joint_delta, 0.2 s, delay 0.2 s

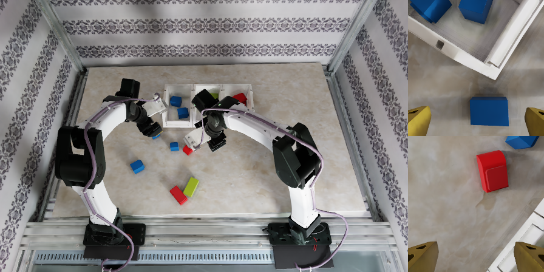R joints 41 115 92 -53 -4 -83, 320 -3 93, 15 21 -97, 80 55 25, 61. L joints -5 104 72 -34 17 50, 406 205 82, 34 -32 -88, -84 -52 -14, 77. Camera -163 -1 960, 49 1 -87, 0 -100 -1

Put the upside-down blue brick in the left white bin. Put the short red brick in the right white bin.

R515761900279413404501 L517484470517528481501
